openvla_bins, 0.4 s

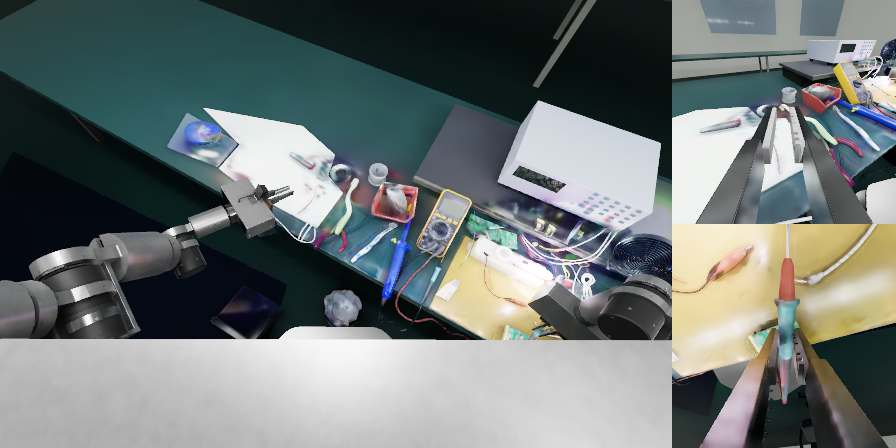R 488 255 765, -5 50 87, 66 67 -35, 10. L -130 -87 851, 80 -39 45, 57 72 -39, 12. Base. Camera 869, 0 -47 -88

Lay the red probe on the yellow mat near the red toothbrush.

214 164 125 135 134 119 0 128 128 128 128 128 128 38 128 128 127
